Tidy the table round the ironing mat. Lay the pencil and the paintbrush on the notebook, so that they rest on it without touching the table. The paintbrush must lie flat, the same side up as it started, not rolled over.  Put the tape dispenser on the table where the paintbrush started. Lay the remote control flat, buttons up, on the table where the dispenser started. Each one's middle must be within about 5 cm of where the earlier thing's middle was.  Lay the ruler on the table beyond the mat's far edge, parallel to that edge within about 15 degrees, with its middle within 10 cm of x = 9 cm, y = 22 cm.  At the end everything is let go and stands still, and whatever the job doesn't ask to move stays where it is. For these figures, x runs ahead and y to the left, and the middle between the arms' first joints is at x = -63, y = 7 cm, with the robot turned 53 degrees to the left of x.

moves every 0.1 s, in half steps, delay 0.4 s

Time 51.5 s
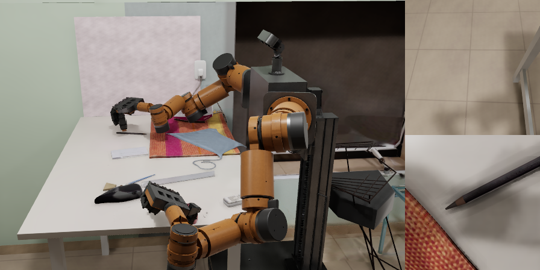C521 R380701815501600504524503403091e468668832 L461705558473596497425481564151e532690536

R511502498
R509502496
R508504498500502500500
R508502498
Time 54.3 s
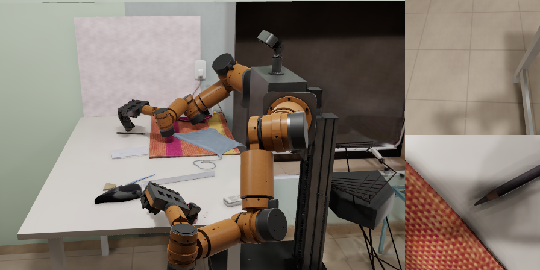C521 R388704813501600505520505402035e470671829 L461705558473596497425481564151e532690536

R508502495500520500500
R505510496500510500500
R502516497
R501516503500500500493
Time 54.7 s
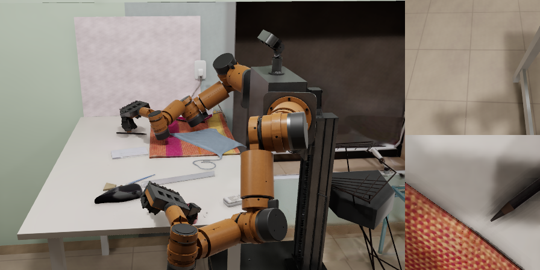C521 R390705813502600505501505400034e469670818 L461705558473596497425481564151e532690536

R500512504500500500493
R500508504500500500493
R500508504500500500494
R501508503500500500494e508510495
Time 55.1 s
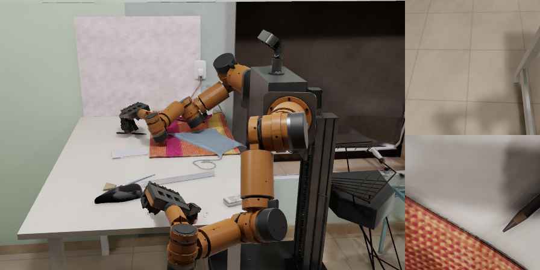C521 R390707812502600505495505400031e469669812 L461705558473596497425481564151e532690536

R501508503500500500493e509510494
R502506501
hold
hold
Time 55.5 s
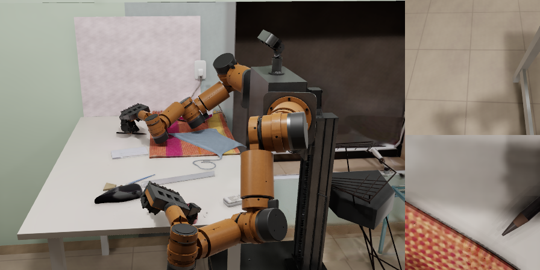C521 R390709813501600505495505400017e470670812 L461705558473596497425481564151e532690536

hold
hold
hold
R502498501
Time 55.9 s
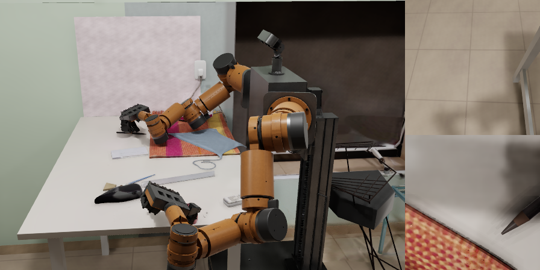C521 R390710813501600505495505400013e471671812 L461705558473596497425481564151e532690536

R502494501
R500488500
R500484500
R500480500
R500478500
R498486499
R499496502
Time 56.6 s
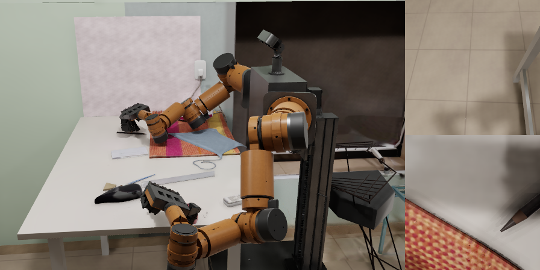C521 R391708813502600505495505400013e470671812 L461705558473596497425481564151e532690536

R500500500
hold
hold
hold
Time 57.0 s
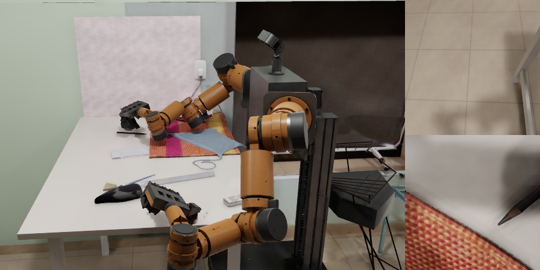C521 R390705813502600505495505400013e469670813 L461705558473596497425481564151e532690536

hold
R499502497501500498523
R499504494501500498523
R502506494500500500507
R500510496
R499512497
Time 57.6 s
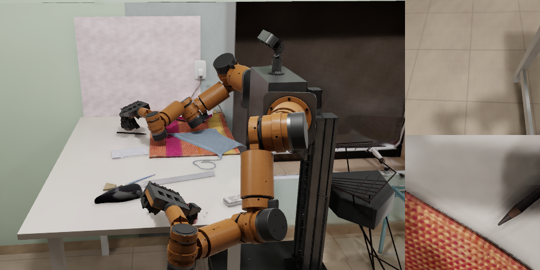C521 R390705813502600505495505400020e469670812 L461705558473596497425481564151e532690536

R500512500
R501510503500500500492
R502508504500500500492
R502510504500500500494
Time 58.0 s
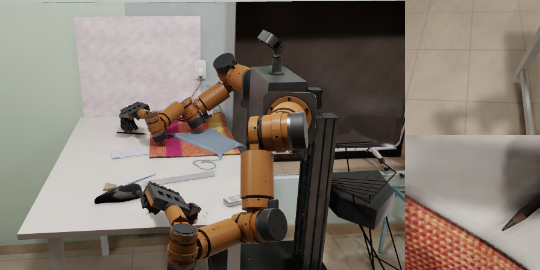C521 R390706812502600505495505400035e470670811 L461705558473596497425481564151e532690536

R500510504500500500494
R500508504500500500493
R501508503500500500494
R500504500e507508493
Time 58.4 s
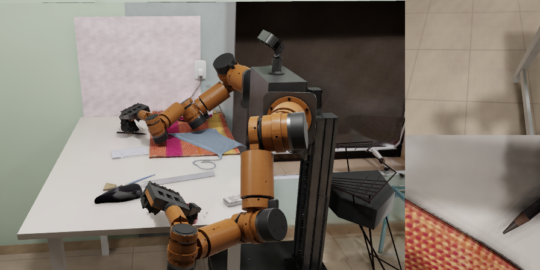C521 R390709813502600505495505400023e470671811 L461705558473596497425481564151e532690536

Re505506492
hold
hold
hold
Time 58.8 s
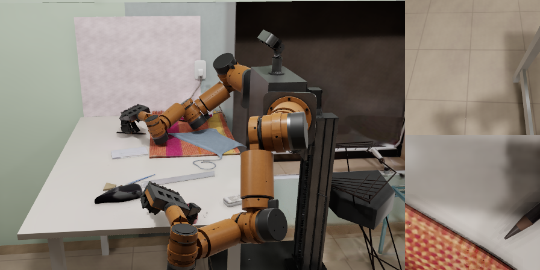C521 R390710813502600505495505400012e471671812 L461705558473596497425481564151e532690536

hold
R500498500500500500507
R501498498500500500507
R500502500500500500496
R499506502500500500493
R502504501
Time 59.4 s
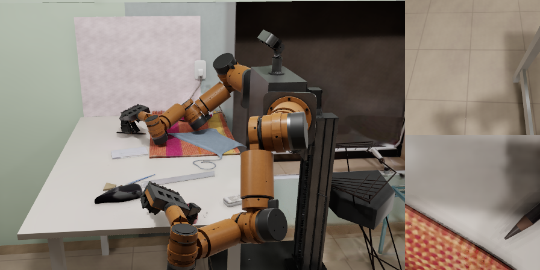C521 R390710813502600505495505400013e472672811 L461705558473596497425481564151e532690536

R501502498
hold
hold
hold
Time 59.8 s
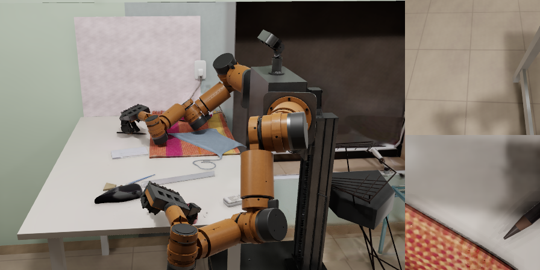C521 R390710813502600505495505400012e472672811 L461705558473596497425481564151e532690536

hold
R500496500
R500494500
R499490502
R499486502
R500482500
R500478500
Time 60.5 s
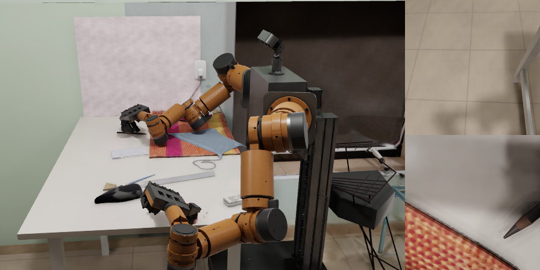C521 R391710813502600505495505400013e472672811 L461705558473596497425481564151e532690536

R500486500
hold
hold
hold
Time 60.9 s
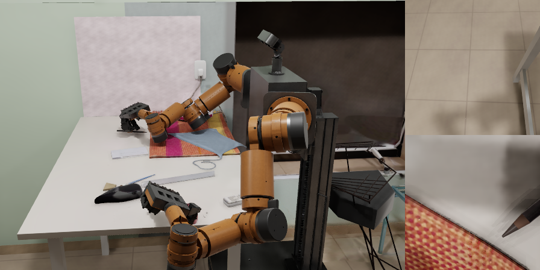C521 R391707813502600505495505400013e471671811 L461705558473596497425481564151e532690536

R500500496
R501500491
R501500484500496500500
R502500478
R504500472500494500500
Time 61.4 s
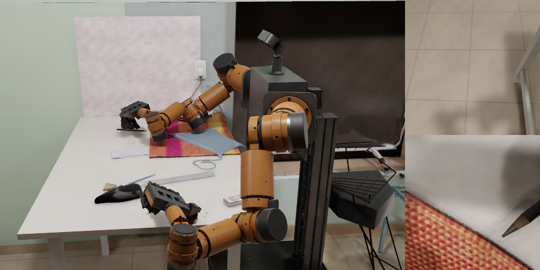C521 R391705813502600505495505400013e470671812 L461705558473596497425481564151e532690536

R503500466500492500500
R503500466498494499500
R503500466498494499500
R500500467500494500500
